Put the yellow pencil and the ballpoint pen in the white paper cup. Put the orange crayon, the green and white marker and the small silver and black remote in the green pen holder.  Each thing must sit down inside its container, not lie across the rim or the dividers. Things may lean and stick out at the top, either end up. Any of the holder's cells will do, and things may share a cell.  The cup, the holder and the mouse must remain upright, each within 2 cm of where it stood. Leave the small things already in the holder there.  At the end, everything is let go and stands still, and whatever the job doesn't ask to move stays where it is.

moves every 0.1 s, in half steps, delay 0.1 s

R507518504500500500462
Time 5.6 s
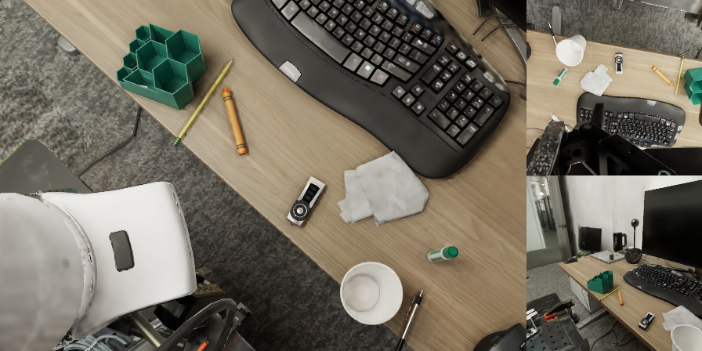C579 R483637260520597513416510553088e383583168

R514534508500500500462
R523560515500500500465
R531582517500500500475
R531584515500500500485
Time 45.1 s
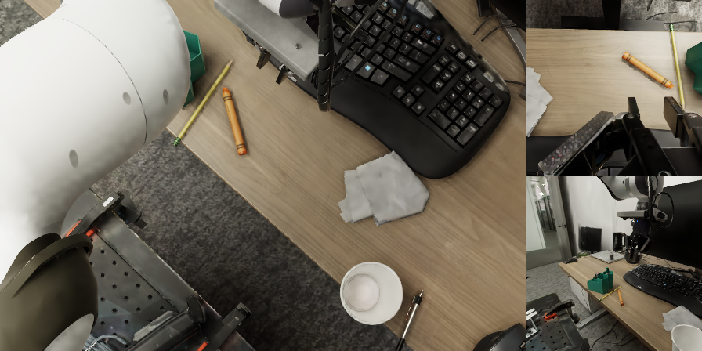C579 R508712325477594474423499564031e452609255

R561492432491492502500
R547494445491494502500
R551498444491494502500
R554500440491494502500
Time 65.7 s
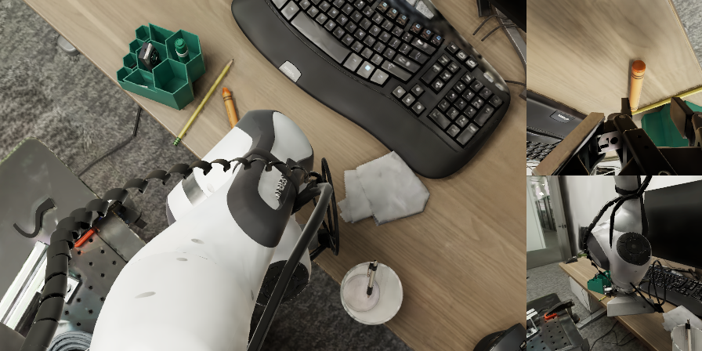C579 R494748308483577561403499474043e471602221

R512522516
R510522515
R510522515
R510516515
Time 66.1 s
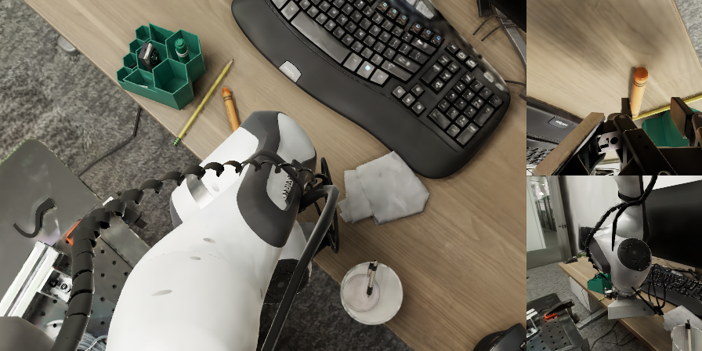C579 R494750308483577562404499474043e473605222

R511510513
R511506511
R511502511
R511502511
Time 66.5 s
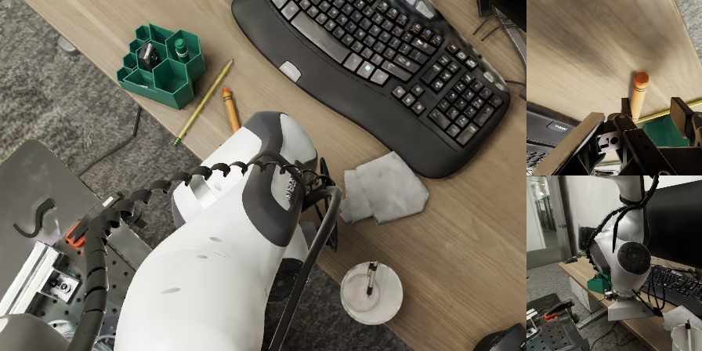C579 R494752309482577562404499473043e474606222

R511502511
R510502509
R507504504
R504502501
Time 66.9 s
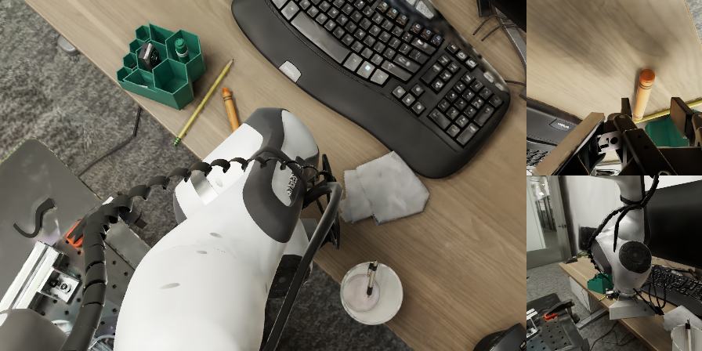C579 R495752310483577562404500473043e474606223

hold
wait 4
R500504500501502502500
R500510500501508502500
R502514501501510502500
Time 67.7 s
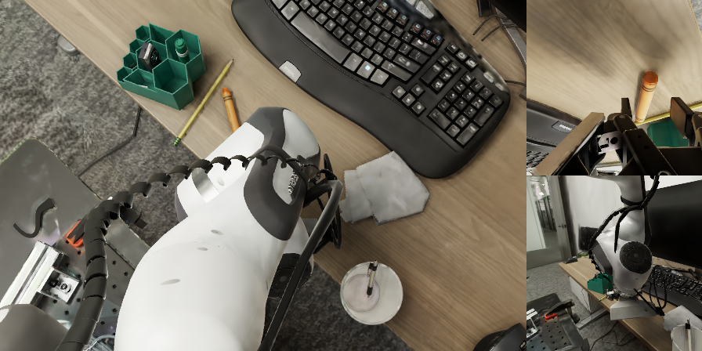C579 R496752310484577562404500474043e474607224

R504518501502506501500
R504522501
R506520502
R506520500
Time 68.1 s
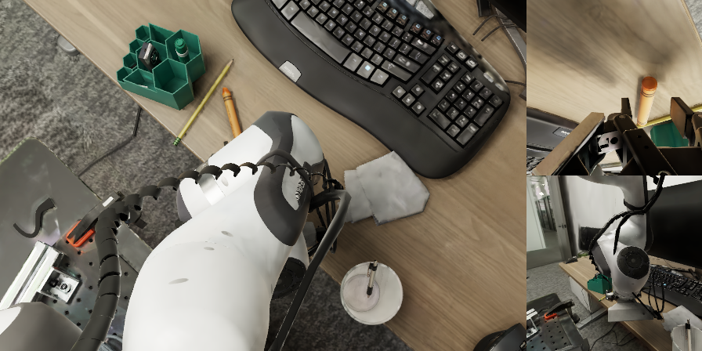C579 R496754310484576563403499478043e475608224

R506518500
R507518498
R505518497e518522486
R505518497e518522486
